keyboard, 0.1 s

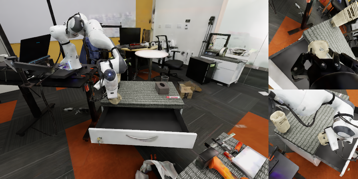R -177 500 838, -12 76 63, 60 -45 66, 71. Camera 598, 0 47 88, 100 0 0

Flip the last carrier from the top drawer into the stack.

> d2 r18 w16 i3 e2 j2 x1
